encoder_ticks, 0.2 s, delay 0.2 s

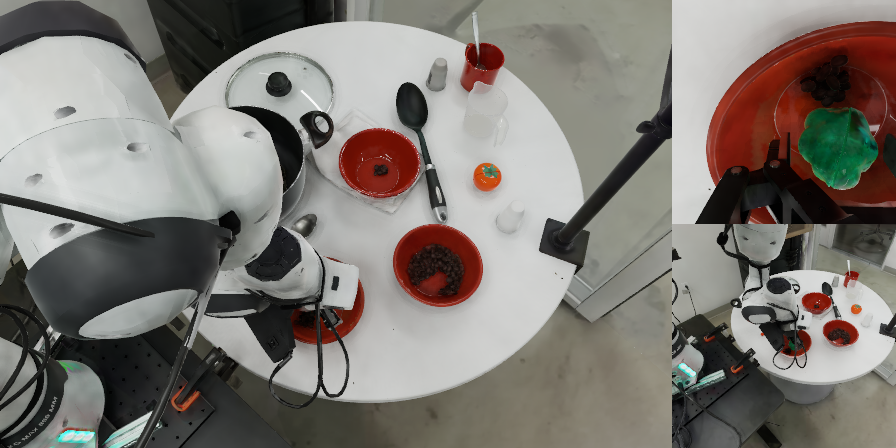R joints -39 40 17 -149 19 200 -30, 399 -157 36, 21 -1 -98, 24 97 4, 69. Camera 181 -385 950, 35 30 -89, 65 -76 0
1607,2501,2245,354,2260,4325,1703,69

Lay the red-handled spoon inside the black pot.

1605,2368,2259,312,2280,4201,1710,68
